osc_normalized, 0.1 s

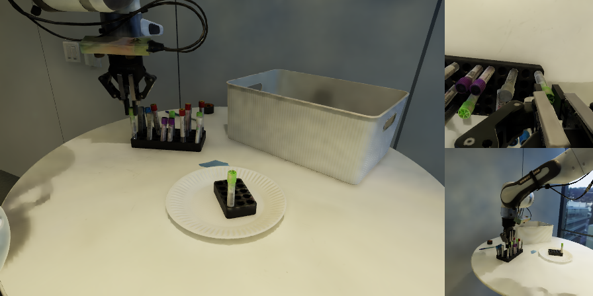R 512 120 102, 0 0 -100, -39 92 0, 15. Camera -57 -355 346, 83 34 -44, 39 -92 3

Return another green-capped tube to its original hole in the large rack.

[-0.001, -0.001, -0.016, 0.000, 0.000, 0.000, 1.00]
